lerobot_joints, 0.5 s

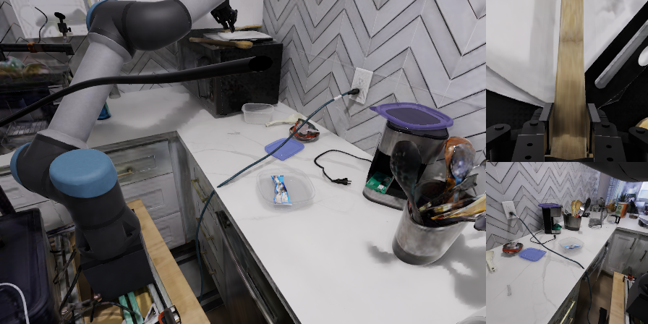R joints -142 -42 27 -104 -94 7, 641 643 399, 43 24 -87, 50 -87 1, 23. Camera 98 -558 552, 38 74 -56, 89 -45 1
{"j1.pos": -142.2, "j2.pos": -42.4, "j3.pos": 27.3, "j4.pos": -104.5, "j5.pos": -94.2, "j6.pos": 6.6, "grip.pos": 28}

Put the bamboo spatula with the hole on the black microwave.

{"j1.pos": -142.3, "j2.pos": -41.1, "j3.pos": 25.6, "j4.pos": -103.8, "j5.pos": -94.1, "j6.pos": 6.6, "grip.pos": 0}
